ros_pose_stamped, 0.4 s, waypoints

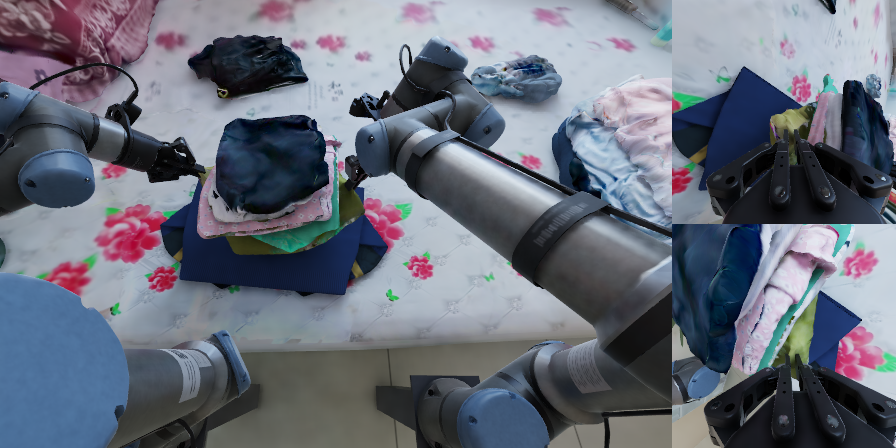R 472 -77 215, -20 42 -88, 50 -73 -46, 9. L 505 287 209, 31 -49 -82, 33 -75 58, 10. Camera 75 -22 762, 47 -3 -88, 0 -100 4
right_pose: {position: {x: 0.4721, y: -0.0770, z: 0.2152}, orientation: {x: -0.929, y: -0.280, z: 0.034, w: 0.239}}
right_gripper: {position: 0.0094}
left_pose: {position: {x: 0.5050, y: 0.2869, z: 0.2088}, orientation: {x: 0.930, y: 0.208, z: 0.101, w: 0.287}}
left_gripper: {position: 0.0098}

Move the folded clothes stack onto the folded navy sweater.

right_pose: {position: {x: 0.4466, y: -0.0528, z: 0.2044}, orientation: {x: -0.929, y: -0.280, z: 0.035, w: 0.239}}
right_gripper: {position: 0.0002}
left_pose: {position: {x: 0.4799, y: 0.3115, z: 0.1973}, orientation: {x: 0.929, y: 0.208, z: 0.101, w: 0.288}}
left_gripper: {position: 0.0000}
